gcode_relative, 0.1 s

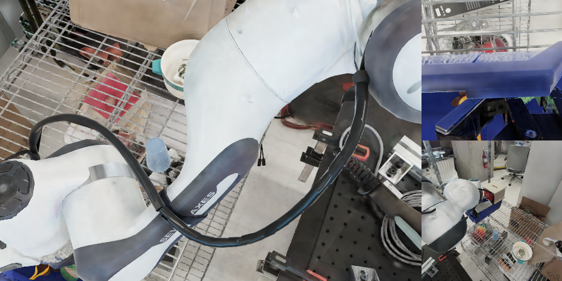R 653 288 37, 0 0 -100, -100 -1 0, 29. Camera 371 351 848, 20 -41 -89, -90 -45 0

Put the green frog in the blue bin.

G91 G1 X0.0 Y0.0 Z0.0 A0.0 B0.0 C0.0 S0.0
